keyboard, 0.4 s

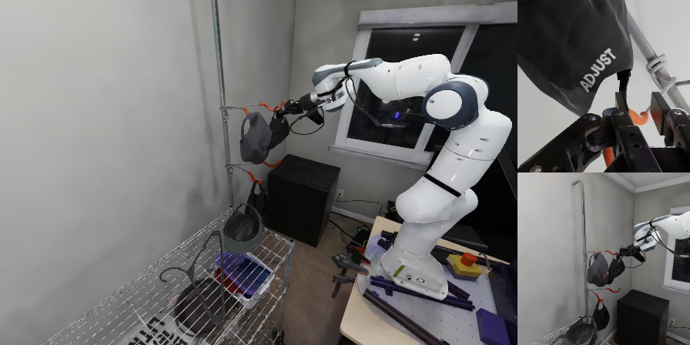R 125 285 1098, -80 44 41, -60 -48 -64, 26. Camera 752, 0 51 86, 100 0 0

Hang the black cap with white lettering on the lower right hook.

> a24 f14 w14 x1
